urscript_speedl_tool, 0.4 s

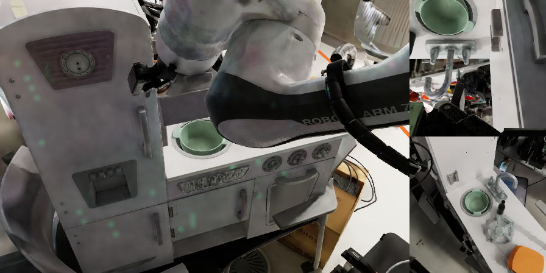R -59 371 544, -22 79 57, -94 -1 -35, 88. Camera 737, 0 67 74, 100 0 0

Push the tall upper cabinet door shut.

speedl(in_tool([0.012, -0.001, -0.024, 0.00, 0.00, 0.01]), a=5)
rq_move(0)
